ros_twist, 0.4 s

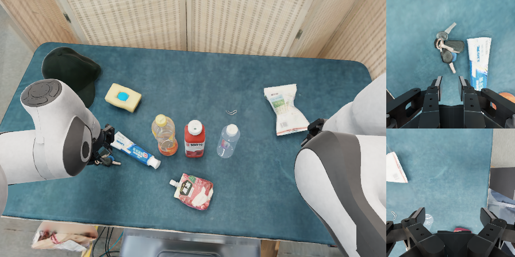R 332 -243 274, 2 0 -100, -100 1 -2, 85. L 365 283 119, 0 -1 -100, 86 -50 0, 25. Camera 150 2 813, 42 3 -91, 9 -100 0

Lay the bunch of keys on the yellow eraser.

right_twist: {linear: {x: 0.001, y: 0.000, z: -0.001}, angular: {x: 0.00, y: 0.00, z: 0.01}}
right_gripper: {position: 0.085}
left_twist: {linear: {x: 0.012, y: -0.026, z: -0.068}, angular: {x: 0.00, y: 0.00, z: 0.67}}
left_gripper: {position: 0.025}
